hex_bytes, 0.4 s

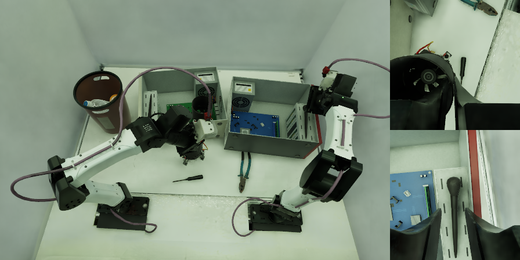R 475 773 530, 14 74 66, 98 0 -20, 33. L 5 754 342, 67 73 16, 26 -2 -97, 6. Camera 990, 0 88 48, 100 0 0

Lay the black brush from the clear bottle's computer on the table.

8008008008008008009DF7537FF8968047FB808FFF
